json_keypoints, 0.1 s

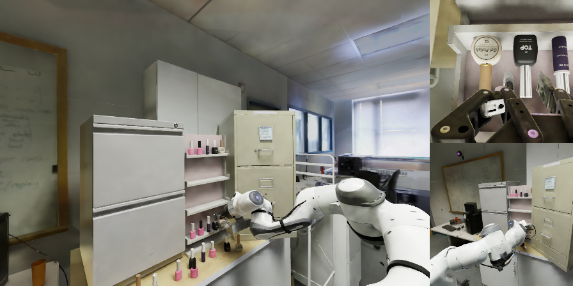R 806 -192 142, 84 -5 -54, 7 100 1, 36. Camera 35 452 573, 77 -63 1, -63 -77 -1
{"arm": {"points": [705.6, -185.8, 207.4, 804.3, -220.2, 142.1, 808.1, -164.0, 142.6]}}

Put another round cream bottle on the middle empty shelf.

{"arm": {"points": [651.3, -165.4, 209.8, 742.5, -220.1, 147.3, 757.7, -165.0, 147.4]}}
